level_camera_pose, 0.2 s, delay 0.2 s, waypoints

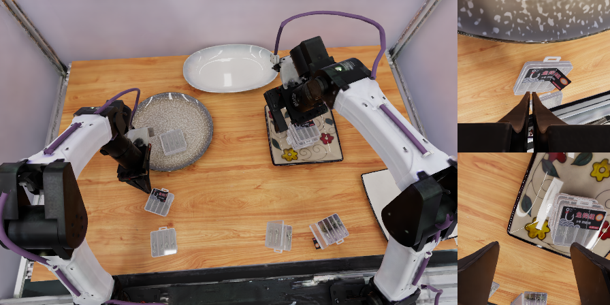R 163 650 376, -21 92 33, 89 4 45, 80. L -214 752 230, 30 94 -16, 95 -29 5, 0. Camera 795, 0 91 40, 100 0 0
R541663344479592533589504545080 L447688307530594484595471505000

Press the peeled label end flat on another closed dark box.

R535658338481592535591504541064 L447690307530594482595471506000
